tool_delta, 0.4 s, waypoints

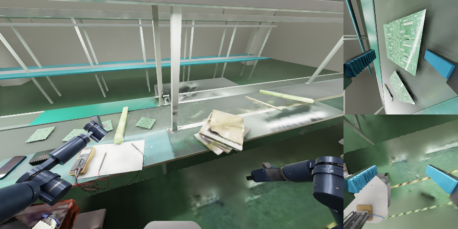R 424 575 237, -1 95 31, 100 1 2, 92. L -568 623 642, -36 67 64, 34 74 -58, 92. Base. Camera 675, 0 61 80, 100 0 0

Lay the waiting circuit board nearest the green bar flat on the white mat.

R500500500500500500500 L502497512500500500499 B500500500
